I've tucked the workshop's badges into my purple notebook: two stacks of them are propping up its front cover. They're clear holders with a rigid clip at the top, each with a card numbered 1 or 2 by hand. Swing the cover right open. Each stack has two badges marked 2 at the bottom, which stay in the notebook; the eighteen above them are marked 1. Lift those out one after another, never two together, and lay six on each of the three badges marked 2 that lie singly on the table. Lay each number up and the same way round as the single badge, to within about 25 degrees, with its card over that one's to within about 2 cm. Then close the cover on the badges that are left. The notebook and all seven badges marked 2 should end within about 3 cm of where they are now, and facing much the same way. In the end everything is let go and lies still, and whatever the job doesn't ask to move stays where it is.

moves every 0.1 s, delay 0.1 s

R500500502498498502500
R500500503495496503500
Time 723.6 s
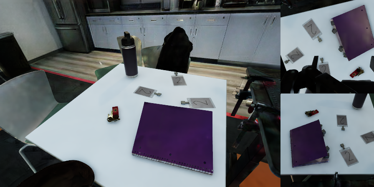C538 R545510348508600504438508422088e657419327

R500500507488491508500
R500499511481487512500
R501498516474482515500
R503497518469479517500
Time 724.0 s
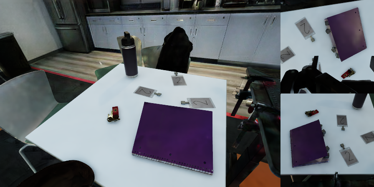C538 R544511350503600492445494417088e657419329

R502497518465477517500
R501497517463476516500
R499497515461475512500
R495496516460474509500
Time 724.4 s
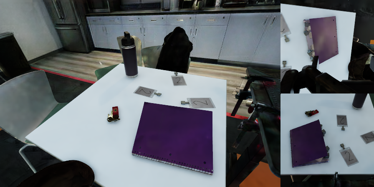C538 R547510357494587452470452417088e653419337

R490496515463475506500
R487497516466477503500
R486499513475482501500
R487499512481487501500
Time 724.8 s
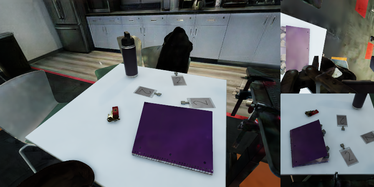C538 R548510360505565424488425435088e637421346

R489496508489492501500
R493493506493495501500
R495490505496497501500
R497488504498499502500
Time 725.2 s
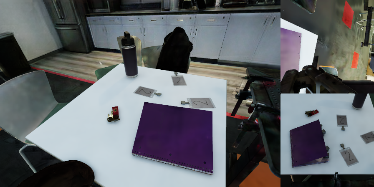C538 R545512361511559420491420440088e626424351

R498489503
R499491503
R500493502
R500496501
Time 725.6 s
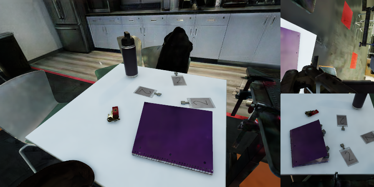C538 R545510362510558419493420441088e625424351

hold
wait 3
R500505500500500499500e497501501
R500517504502501497500e494503504
R501536509504502494500e489505507
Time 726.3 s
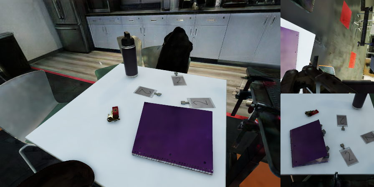C538 R545509362510558419493419442088e625425352

R503560514507504490500e484509512
R508583519511505487500e480512517
R513600520512506484500e478515523
R519609519513506483500e478519529
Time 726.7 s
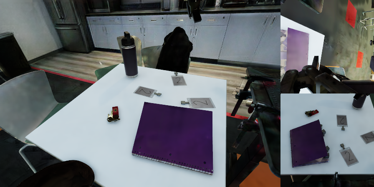C538 R546529367512562423484424437088e620428356

R523613516513506484500e481521535
R525612510513505486500e485524540
R524607503512504489500e491526544
R520598495511503493500e498527546
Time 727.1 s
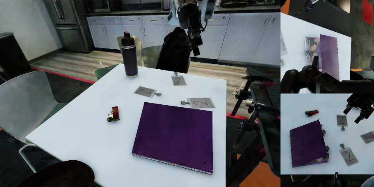C538 R553563371517569430471435430088e614435367

R512586487510503498500e505527548
R501572481509504503500e513527548
R490556476508505508500e520527547
R479539475507506512500e526525544
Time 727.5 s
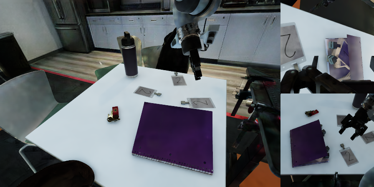C538 R555585368514574434470440426088e615442380

R470522476506506515500e529524540
R463508479505507516500e531521535
R461496482505508516500e531519529
R463489486504508515500e528516524
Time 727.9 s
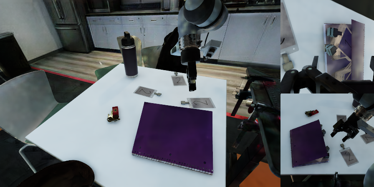C538 R545592360497577437475438426088e623450393

R469487490504506513500e524512518
R479489493503505509500e517508512
R488493495503503505500e510504506
R495497496502502503500
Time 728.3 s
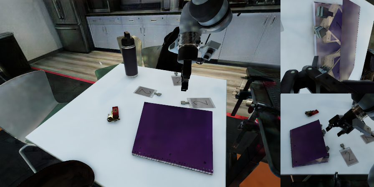C538 R538589358485577438479436426088e628453398

R498499496503501501500
R499499496
R499499496503501500500
R500499497503501500500
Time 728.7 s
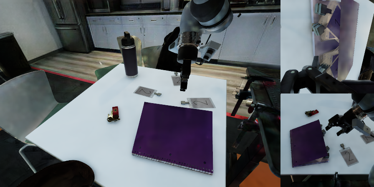C538 R537588358483576438479436427088e629454399

R501499497
hold
hold
R501500502
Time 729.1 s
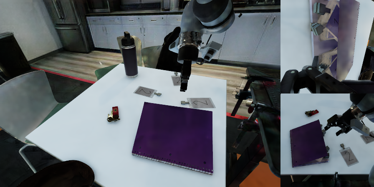C538 R537588357483577439478437426088e629454399

R501500502
hold
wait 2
R499502499501499500460
R498505497501499500460
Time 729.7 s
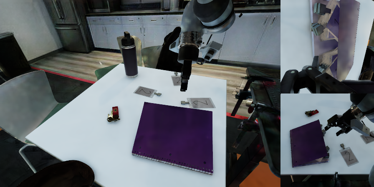C538 R537588357483577439478437426084e629454399

R496512491500500500460
R495519485500500499466
R493525480500500499476
R491528477499500500487
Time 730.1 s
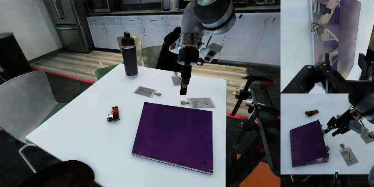C538 R536591355483578440478438425043e627455399

R490527476499500500493
R491525477
R491523480499500500493
R491521481
